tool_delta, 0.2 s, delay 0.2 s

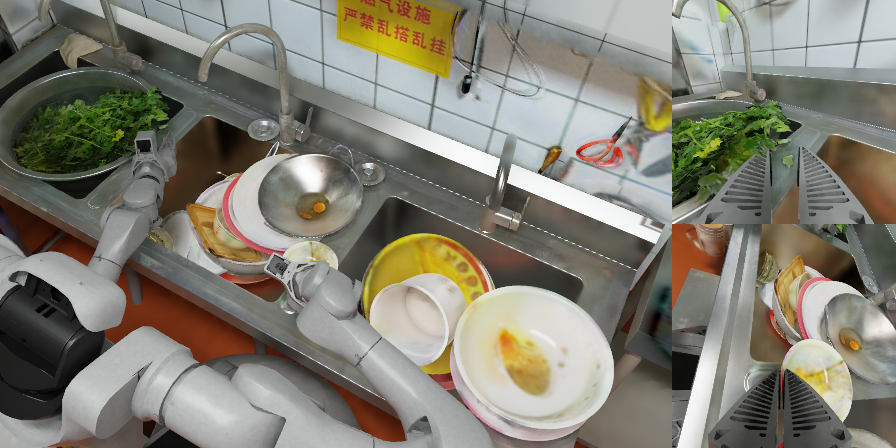R -78 1135 715, -22 82 53, 48 -38 79, 4. L -444 1148 1171, -11 30 95, 99 0 11, 37. Camera 1418, 1 79 61, 100 -1 0

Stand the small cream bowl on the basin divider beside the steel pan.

R496493508501500500496 L500500500500500500501
